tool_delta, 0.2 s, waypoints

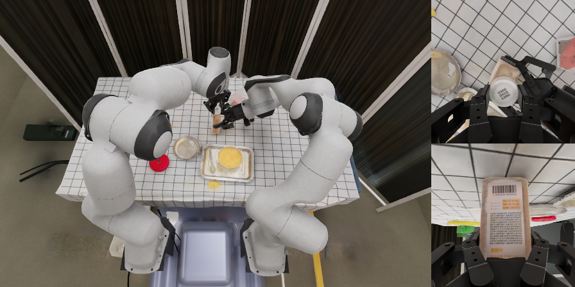R 9 1028 685, -90 42 -12, 13 -1 -99, 57. L 17 928 686, -1 100 0, 82 1 57, 37. Camera 1107, 1 88 47, 100 -1 0

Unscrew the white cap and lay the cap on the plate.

R500500500500500500460 L502498480499499497463
